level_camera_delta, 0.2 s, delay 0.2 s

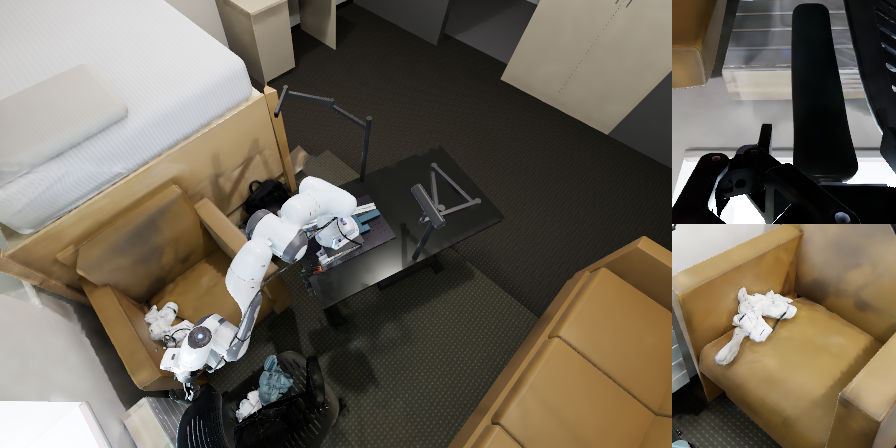R -561 1289 57, -42 83 -37, 66 1 -75, 81. Camera 1691, 0 86 50, 100 0 0

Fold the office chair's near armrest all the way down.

R472500470497499503459
